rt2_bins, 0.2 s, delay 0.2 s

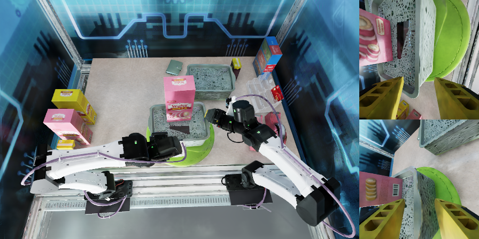R 246 -147 183, 63 54 -56, 2 -73 -68, 48. L 130 57 192, 55 -24 -80, -83 -3 -56, 51. Camera -173 33 931, 48 -5 -87, -7 -100 2

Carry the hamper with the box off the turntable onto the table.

0 127 134 118 128 128 128 119 132 128 117 128 128 128 119
